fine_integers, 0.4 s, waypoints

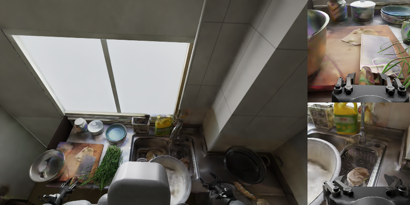R 297 -458 410, 75 30 -59, 38 -92 2, 89. L 275 521 266, 84 -9 -54, -10 -99 0, 54. Camera -58 -62 1542, 68 0 -73, 3 -100 3
29740,-45826,40964,-26124,-5289,-13345,8940,27468,52076,26602,27133,-1425,14814,5362

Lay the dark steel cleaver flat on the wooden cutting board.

29740,-45826,40964,-26124,-5289,-13345,8940,27483,52116,26314,27126,-1441,14788,0
